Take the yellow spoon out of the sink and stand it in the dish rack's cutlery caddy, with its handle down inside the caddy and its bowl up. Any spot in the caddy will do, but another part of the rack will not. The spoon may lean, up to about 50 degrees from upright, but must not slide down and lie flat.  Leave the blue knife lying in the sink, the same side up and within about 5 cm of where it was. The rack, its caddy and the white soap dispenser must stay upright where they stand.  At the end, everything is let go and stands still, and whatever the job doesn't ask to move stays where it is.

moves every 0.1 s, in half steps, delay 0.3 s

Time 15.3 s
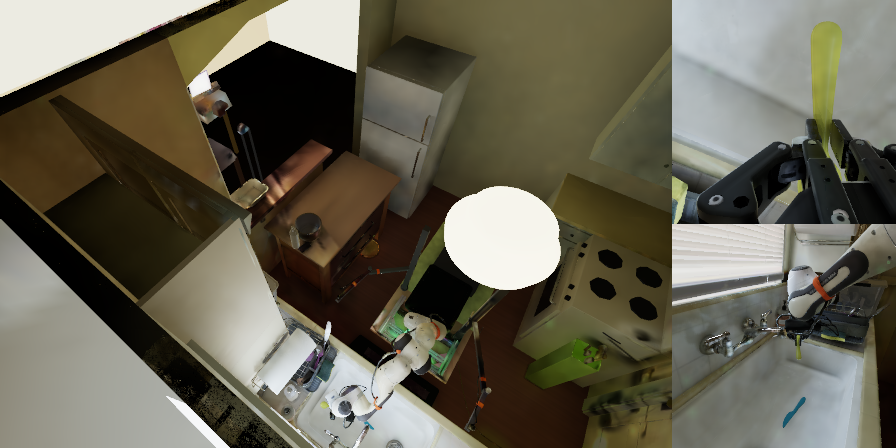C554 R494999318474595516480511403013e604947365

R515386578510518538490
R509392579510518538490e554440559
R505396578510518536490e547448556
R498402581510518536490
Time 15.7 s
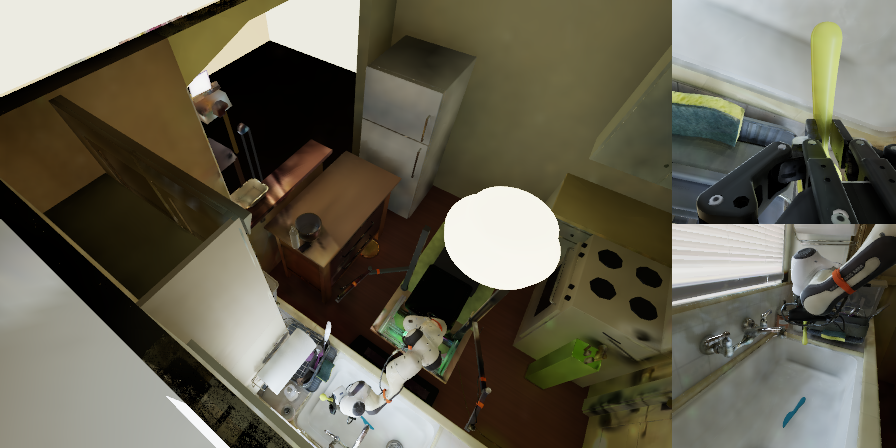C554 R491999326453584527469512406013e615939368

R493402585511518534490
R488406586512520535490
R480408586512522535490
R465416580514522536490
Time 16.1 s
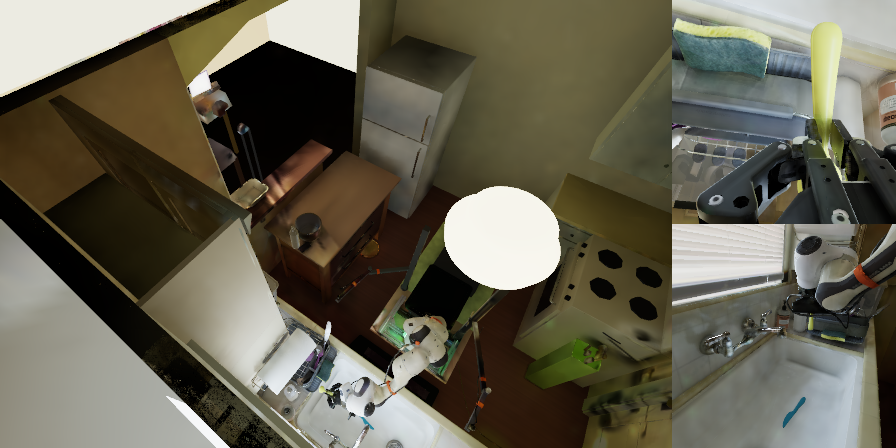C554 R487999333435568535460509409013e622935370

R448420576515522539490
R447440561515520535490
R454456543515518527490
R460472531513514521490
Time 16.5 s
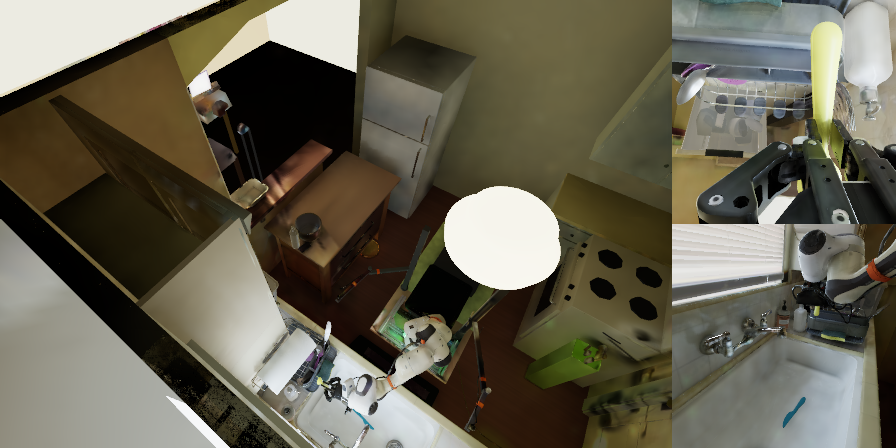C554 R479999341425550544451504413013e626936368

R466480528512512515490
R473484530509512511490
R475486529506512509490
R479486531504510508490
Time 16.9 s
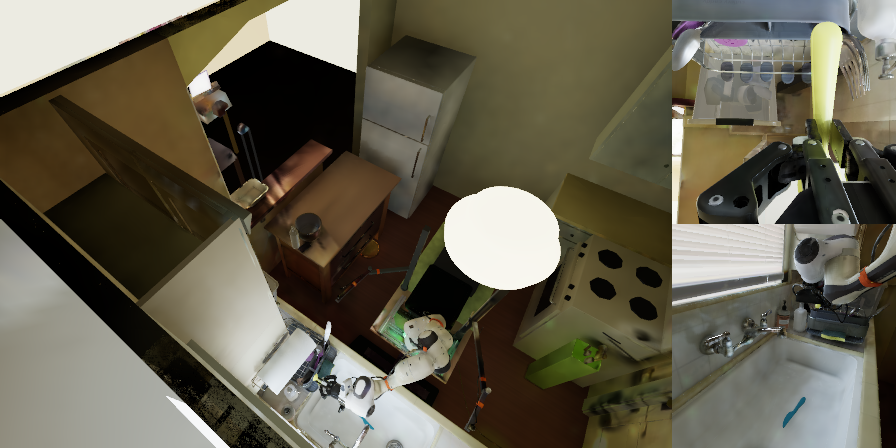C554 R474999342422540549448502415013e626940363

R480488530504510505490
R481490531504510505490
R486492532503510502490
R491496530502510501490
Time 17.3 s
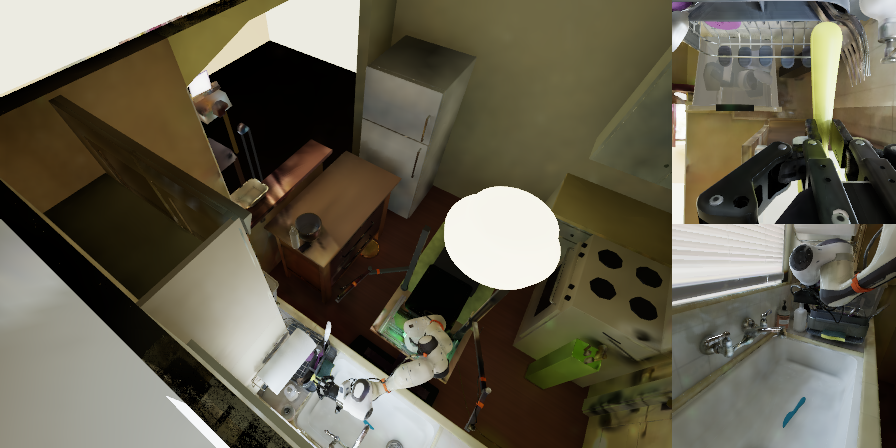C554 R471999342421534551446501416013e625944359

R496498531501508498490
R499498530499508497490
R500500532499508497490
R500500532498508496490
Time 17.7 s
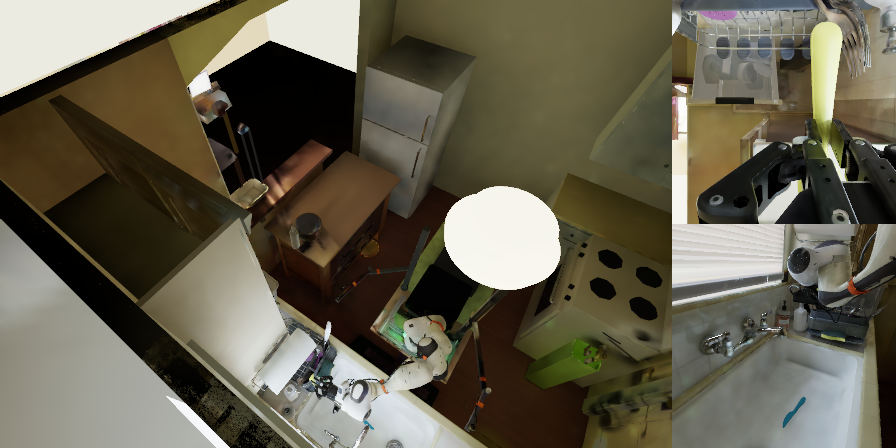C554 R469998342420531552446501416013e625946357

R501500527499508494490
R503500517498504496490
R505502506
R507502500
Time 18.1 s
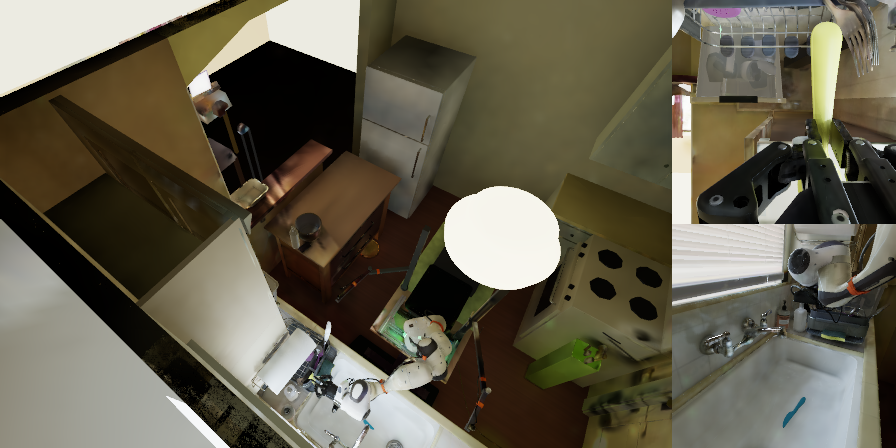C554 R469998345422531554443501418013e624946357

R506502499
R504502501
R503502502
R502504504
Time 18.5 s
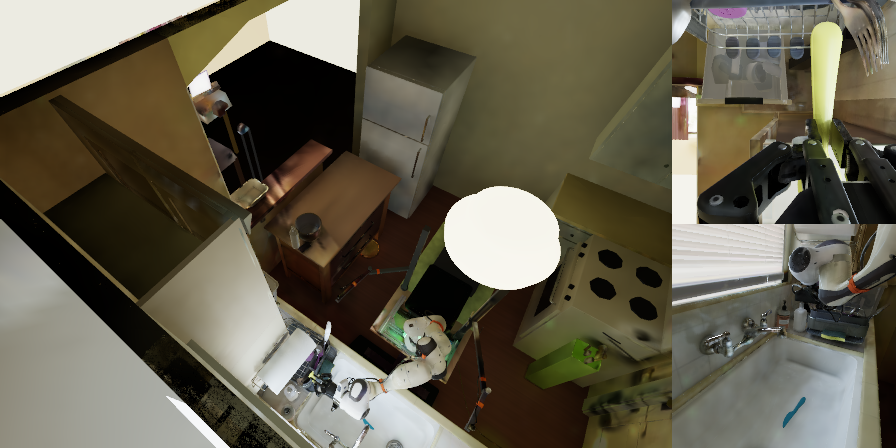C554 R469998345422532554443500418013e623945358

R502504504
R502506504
R501504503
hold
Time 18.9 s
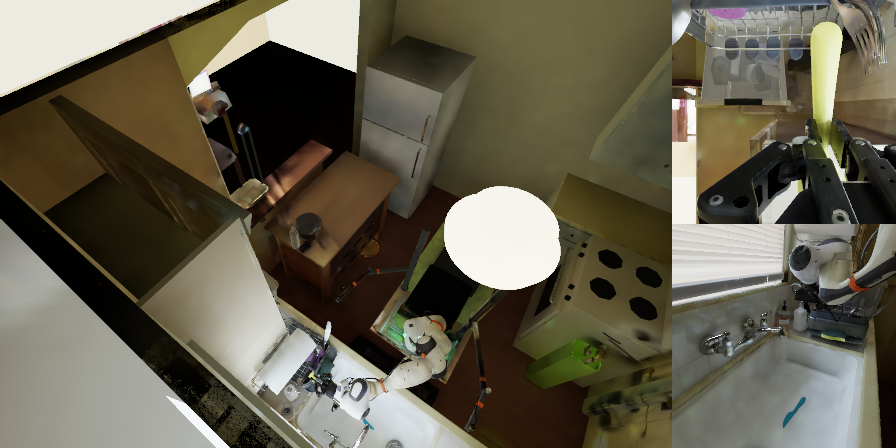C554 R469998345422532554443500418013e623944359

hold
hold
hold
R479500510
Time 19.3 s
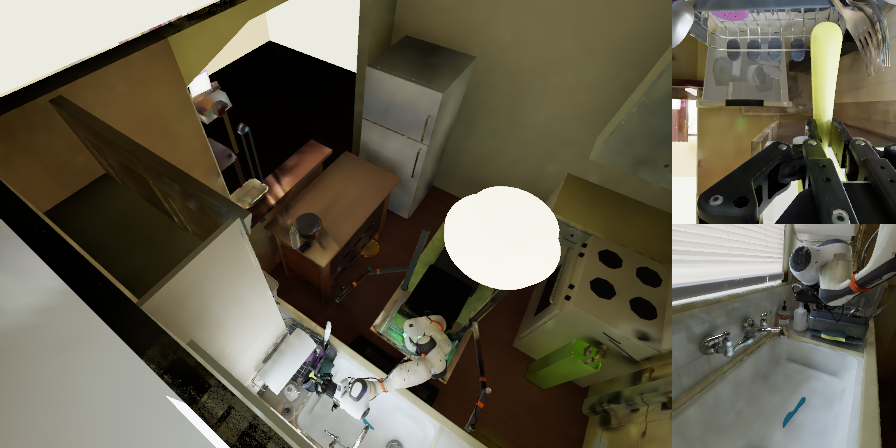C554 R469998347423533555443501418013e622945359

R455500523
R437516532
R423530532
R434552518
R451570505
R471586490
R484590482503500507490
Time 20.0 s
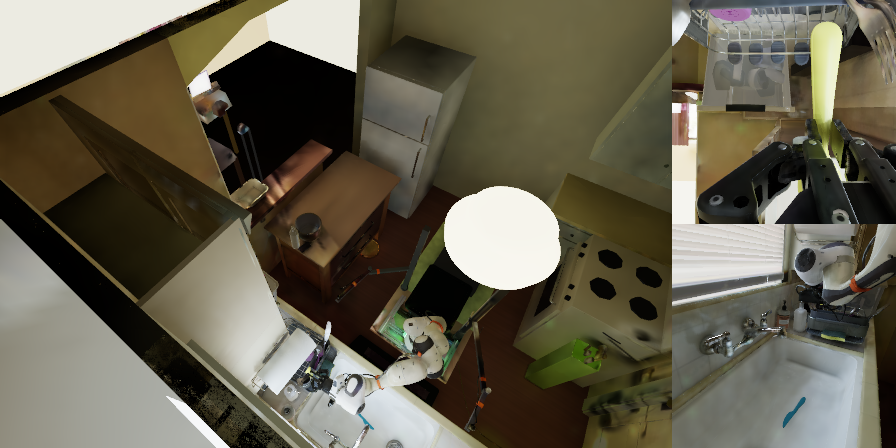C554 R462999353424535554442501418013e618946359

R487570484500500507490
R486562488500502507490
R486556493497502508490
R485554494496502507490
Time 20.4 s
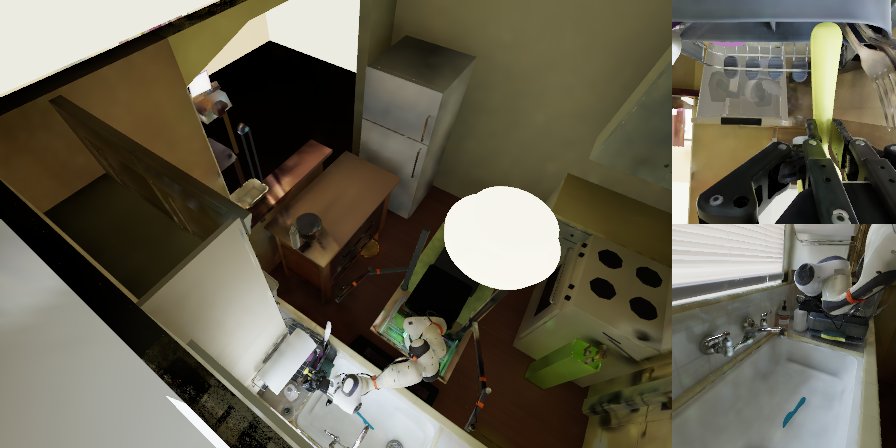C554 R461999352423534555443504418013e615951355

R485546494494502505490
R483542496494502505490
R483538496494502505490
R483536496494502505490
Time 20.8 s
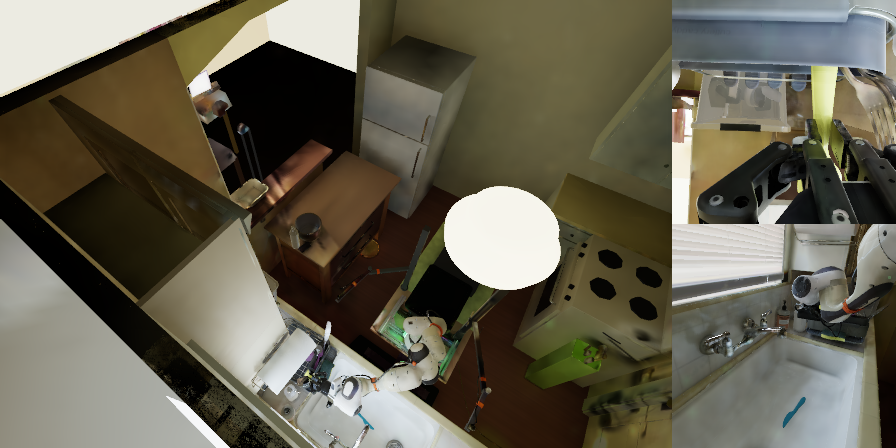C554 R461999352423533555443505418012e615955353

R483534496495502504490
R483534496495502504490
R483534496494500505490
R483530496494500505490
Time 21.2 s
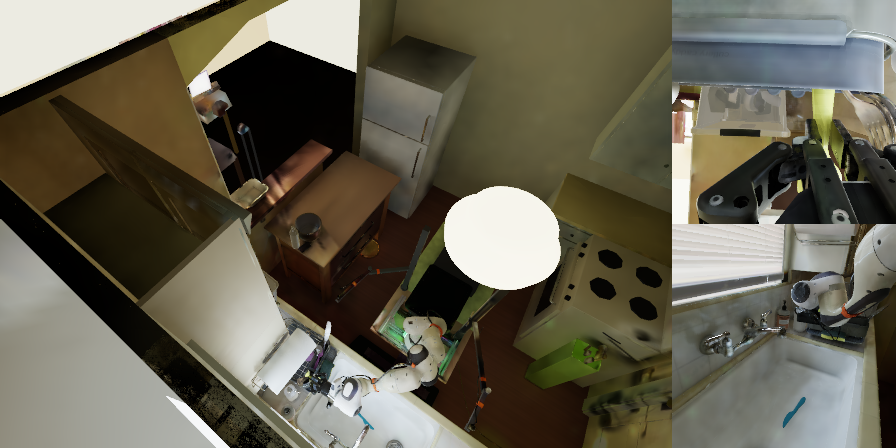C554 R461999352423533555443505418012e614957352

R483526496494502505490
R484520499495502504490
R484516499495502504490
R484514499494502505490
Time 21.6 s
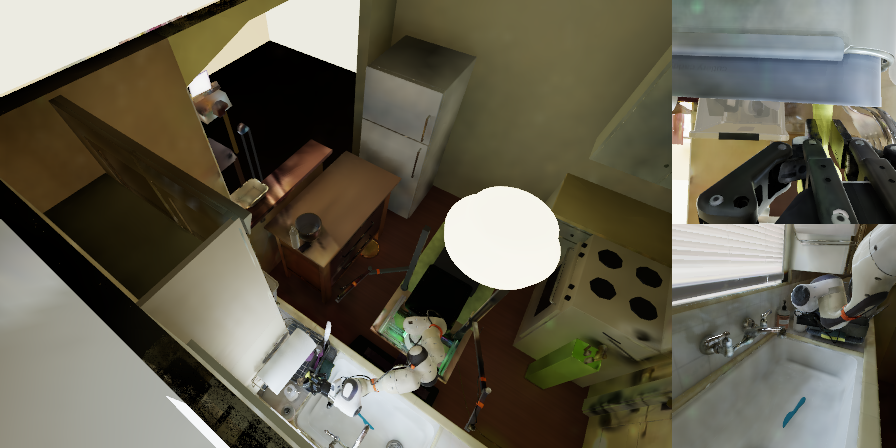C554 R461999351423533554444504418012e614958351

R484514499494502505490
R484512499497502505490
R487508498
R492502497
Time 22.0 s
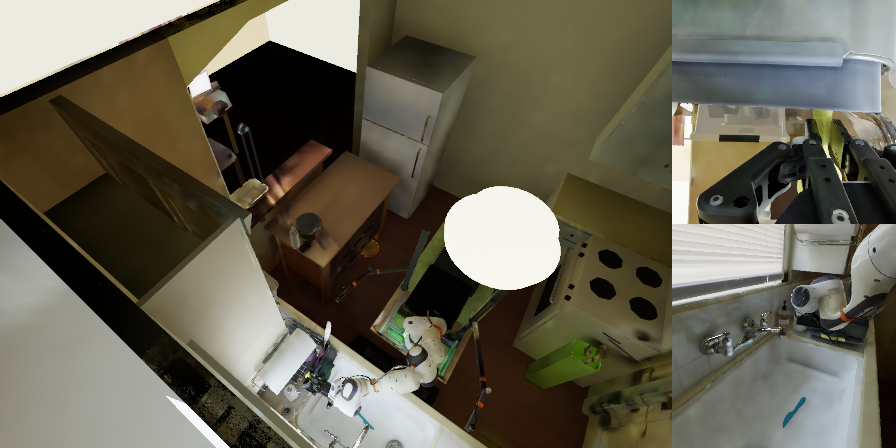C554 R461999351423534554443502418012e613959350

R497500498
hold
R502496501
R502496501
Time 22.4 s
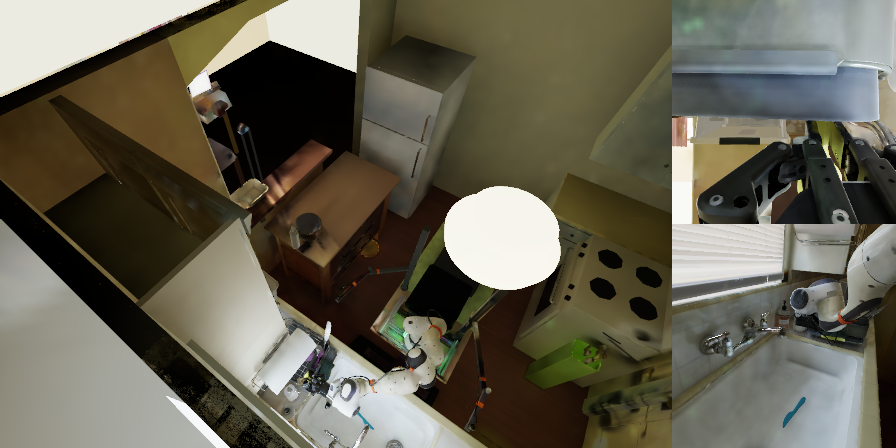C554 R459999351423532555443501418012e612961349

R502496501
R503496502
R503498502
R503498502
R503498502
R503498502
R503498502
R503498502
R503498502
R503498502
R503498502
R503500502
R503500502
R503502502
R503502502
R503502502501500498531
R503500502501500498531
R502500501501500498530
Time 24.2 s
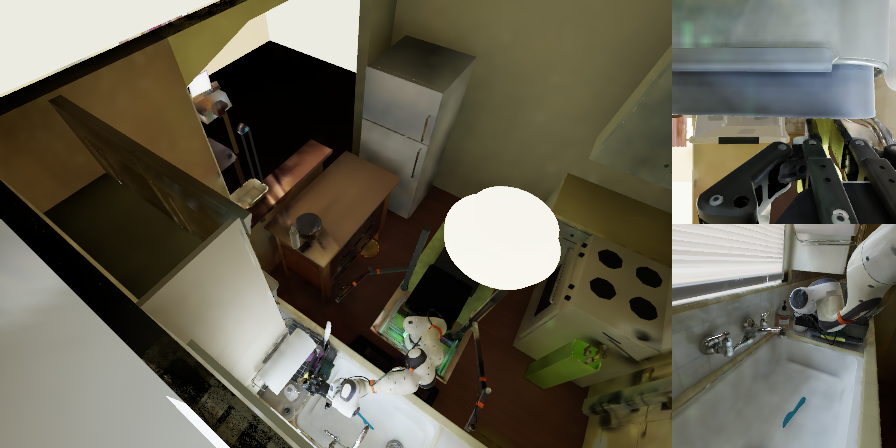C554 R459999351423532554443501418013e612961349

R503500499501500498521
R503500499501500498511
hold
hold
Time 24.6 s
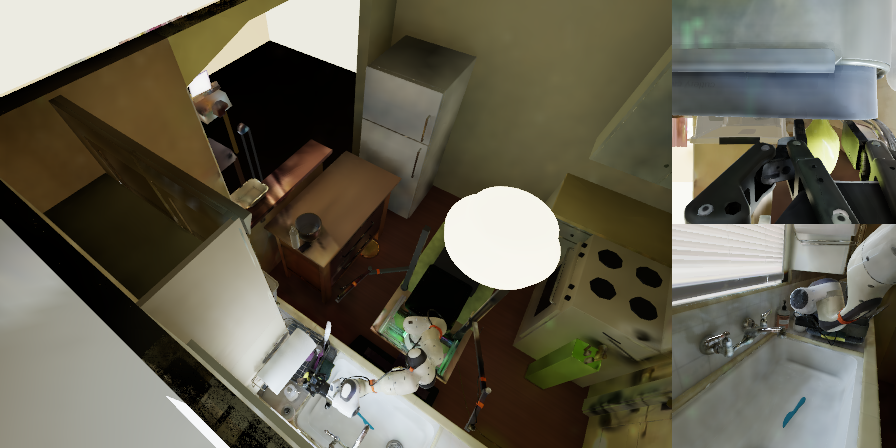C554 R459999351423533555443501418042e612961349

hold
hold
hold
hold
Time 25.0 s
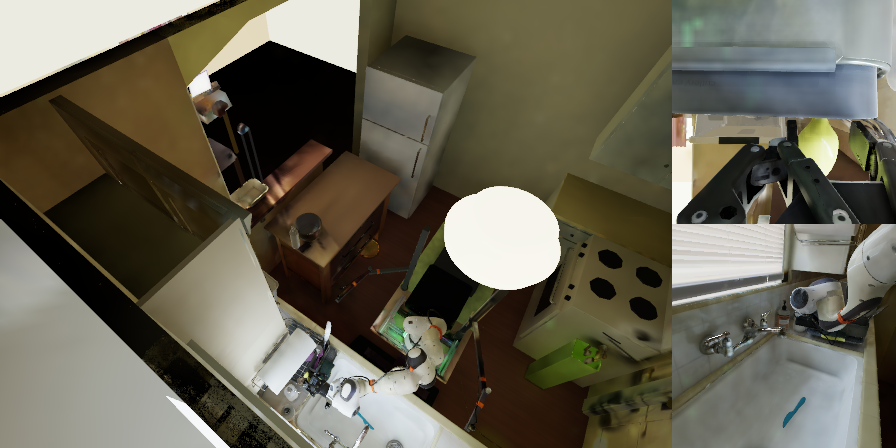C554 R459999351423533555443502418043e613960349

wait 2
R519488486
R538476473
R565450469
R581428473
R590406496
R593396517
R565426525
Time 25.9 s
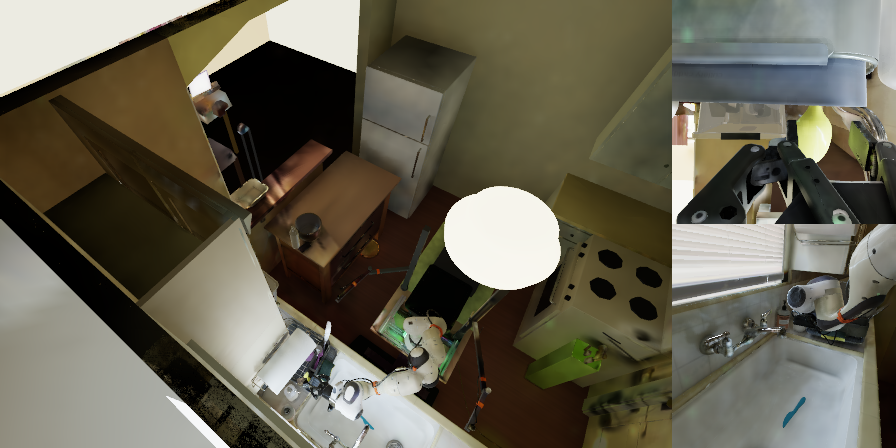C554 R466999346423532555442502418043e619956351

R538458523
R513484516
R498488511
R492484504501498506500
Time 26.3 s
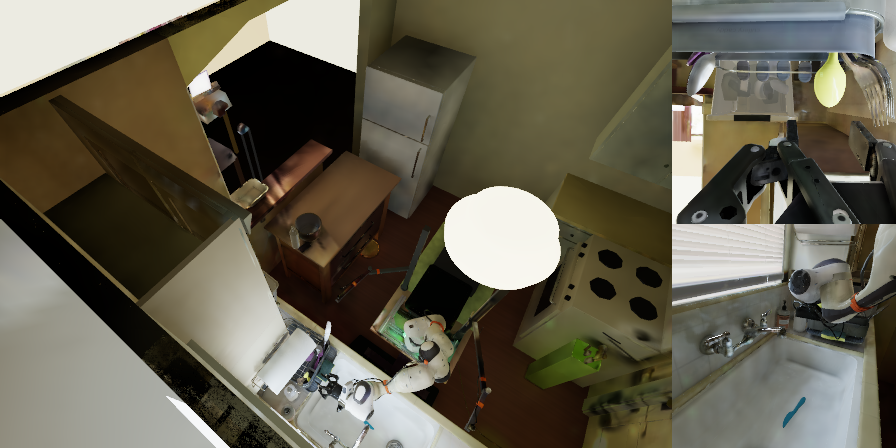C554 R478999347424534555442502419043e628948355

R491482499501496506500
R491482496500496507500
R493486496498498506500
R495494494
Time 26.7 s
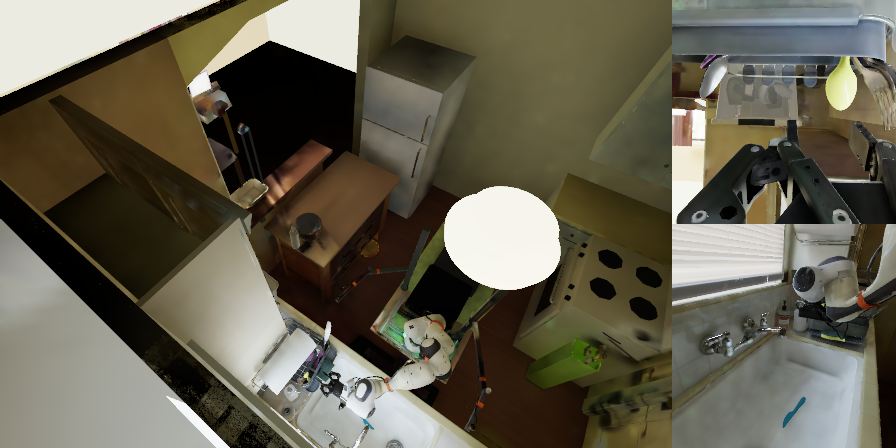C554 R478999349424534556442503419043e629945357

R496498495
R495500497
R497500498
hold
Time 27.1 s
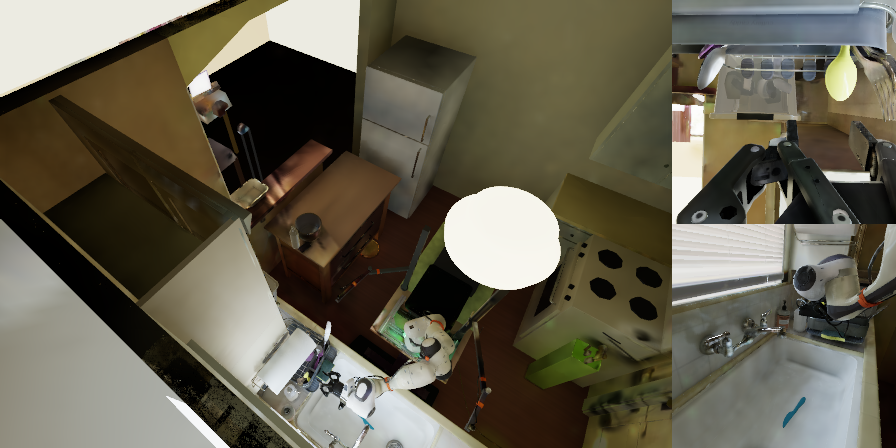C554 R478999349423533555442502418043e629945357

hold
hold
hold
hold
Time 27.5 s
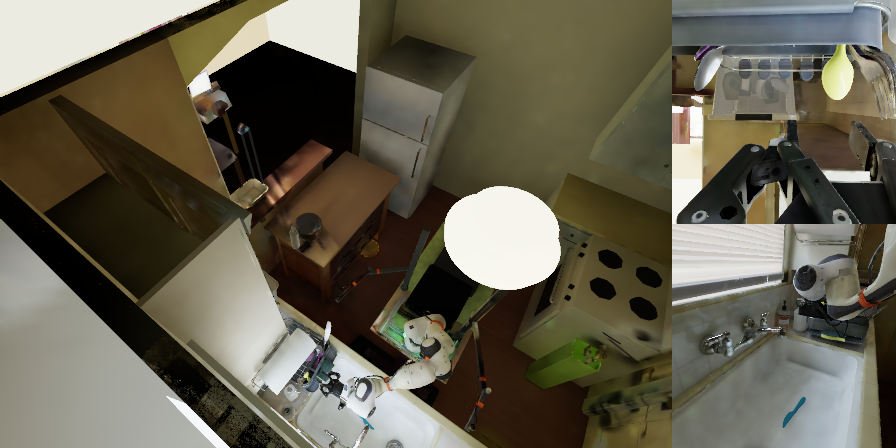C554 R478999348423533554443501418043e629945357

hold
hold
hold
hold
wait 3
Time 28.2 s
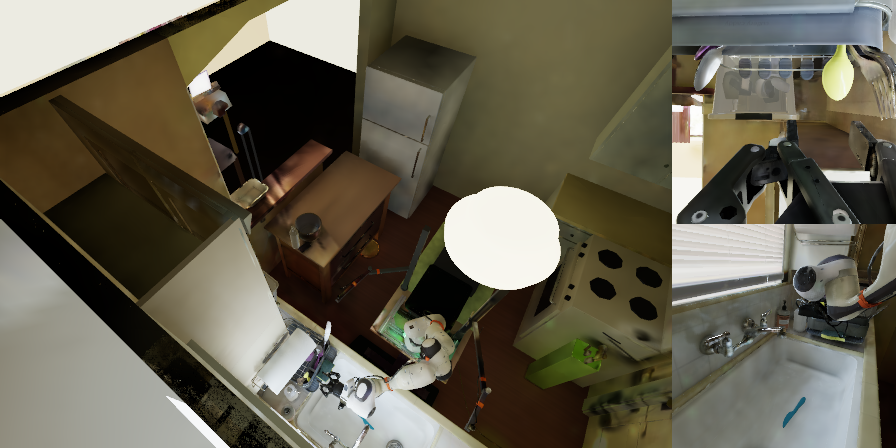C554 R478999348423532555443501418043e630946357

hold
hold
hold
hold
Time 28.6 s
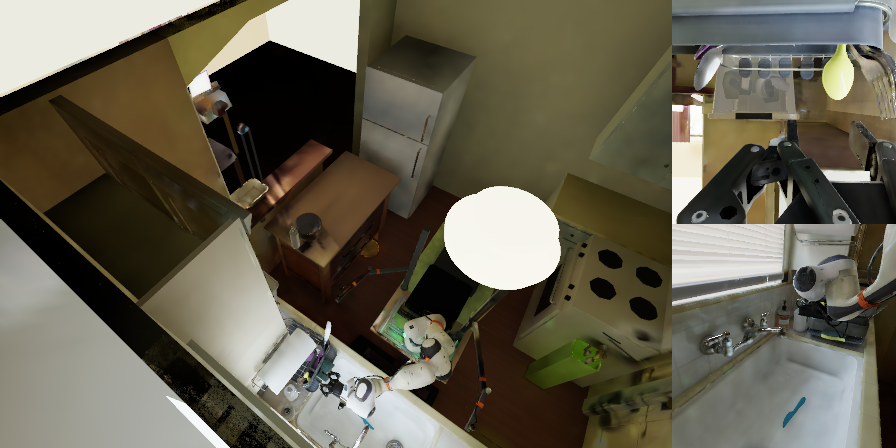C554 R478999348423532555443501418043e630946356

done
